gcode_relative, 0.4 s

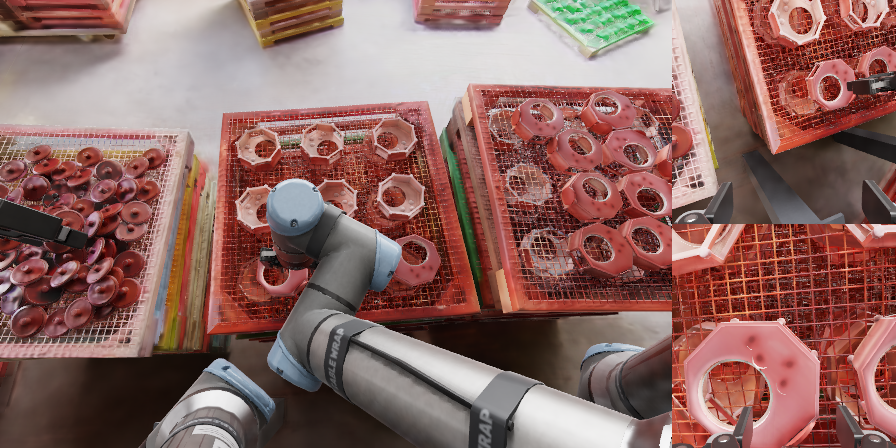R 372 134 78, 0 9 -100, 0 -100 -9, 61. L 335 419 354, 0 -35 -94, -17 -92 34, 88. Camera 184 54 762, 39 -1 -92, -1 -100 1

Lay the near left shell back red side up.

T1 G91 G1 X-14.2 Y-44.4 Z75.4 A0.3 B0.1 C0.0 S79.6
